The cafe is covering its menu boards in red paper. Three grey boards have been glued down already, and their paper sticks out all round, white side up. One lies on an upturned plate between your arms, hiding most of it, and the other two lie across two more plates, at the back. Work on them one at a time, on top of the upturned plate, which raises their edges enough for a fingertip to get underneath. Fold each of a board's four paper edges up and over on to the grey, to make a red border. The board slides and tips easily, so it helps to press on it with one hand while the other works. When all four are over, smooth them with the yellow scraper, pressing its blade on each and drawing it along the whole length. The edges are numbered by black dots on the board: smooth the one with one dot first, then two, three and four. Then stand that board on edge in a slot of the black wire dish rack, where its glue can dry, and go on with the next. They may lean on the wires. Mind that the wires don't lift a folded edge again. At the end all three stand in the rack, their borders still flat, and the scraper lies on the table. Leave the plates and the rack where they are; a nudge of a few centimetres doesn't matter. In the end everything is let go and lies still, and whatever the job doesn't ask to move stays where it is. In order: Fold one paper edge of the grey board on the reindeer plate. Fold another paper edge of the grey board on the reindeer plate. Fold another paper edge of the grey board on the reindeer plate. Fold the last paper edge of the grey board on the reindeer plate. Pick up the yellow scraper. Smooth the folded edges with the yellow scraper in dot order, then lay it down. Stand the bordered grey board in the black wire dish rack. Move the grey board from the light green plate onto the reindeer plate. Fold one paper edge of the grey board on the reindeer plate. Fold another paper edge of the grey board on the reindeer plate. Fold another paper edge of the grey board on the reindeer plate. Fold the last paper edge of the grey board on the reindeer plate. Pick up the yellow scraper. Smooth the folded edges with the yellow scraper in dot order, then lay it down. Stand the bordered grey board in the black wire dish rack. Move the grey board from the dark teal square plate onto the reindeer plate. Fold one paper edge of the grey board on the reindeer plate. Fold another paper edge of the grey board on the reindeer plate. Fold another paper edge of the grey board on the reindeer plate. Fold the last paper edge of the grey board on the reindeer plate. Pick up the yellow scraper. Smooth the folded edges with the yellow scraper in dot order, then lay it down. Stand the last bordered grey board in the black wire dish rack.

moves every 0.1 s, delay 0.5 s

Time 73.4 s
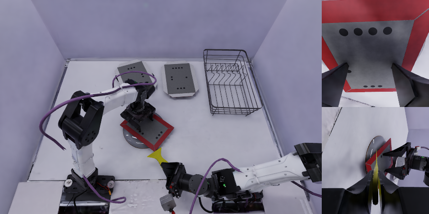C558 R504685302413539530474412539007 L483707357494600505564500577074

R510493534484526501494 L473540485492500515500
R510493533484525502494 L474540485492500515500
R510492533484525502494 L474540485492500515500
R510492532484525503494 L474540485492500515500
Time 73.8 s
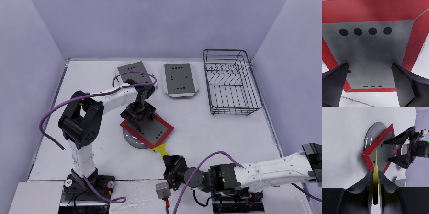C558 R506683310420545540479417552007 L483707357494600505564500577074

R509492531484524503494 L473541484492500516500
R508493530483524503494 L473541484492500516500
R508493529483524503494 L473541484492500516500
R508493529483524503494 L472541485492500516500
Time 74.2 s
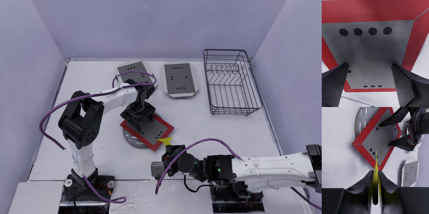C558 R509681322433552553496427568007 L483707357494600505564500577074

R508494528483523503494 L472541485492500516500
R509495527483523503494 L472541484492500516500
R508503522485520503494 L472541484492500516500
R507510516488516503494 L473541484492500516500
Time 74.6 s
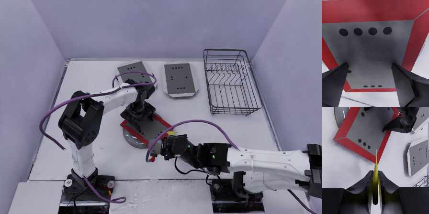C558 R512679332446559559515437576007 L483707357494600505564500577074

R505511508491511502494 L473541485492500515500
R502511504494507501494 L473541485492500515500
R499509503497504502494 L472541485492500516500
R498509503498503502494 L473540485492500515500
